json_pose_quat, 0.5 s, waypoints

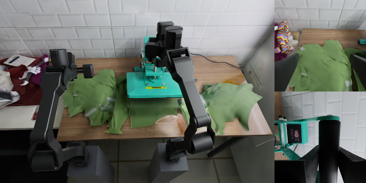R 407 -160 412, 94 13 -31, 32 0 95, 23. L 353 229 293, 78 0 -63, 0 -100 1, 86. Camera -182 -36 895, 55 -3 -83, -4 -100 0
{"right": {"position": [0.407, -0.160, 0.412], "rotation": [0.373, 0.545, 0.600, 0.451], "gripper": 0.023}, "left": {"position": [0.353, 0.229, 0.293], "rotation": [0.004, 0.903, 0.003, 0.430], "gripper": 0.086}}

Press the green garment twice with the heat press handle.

{"right": {"position": [0.436, -0.160, 0.432], "rotation": [0.374, 0.538, 0.596, 0.465], "gripper": 0.019}, "left": {"position": [0.353, 0.229, 0.294], "rotation": [0.004, 0.903, 0.005, 0.430]}}
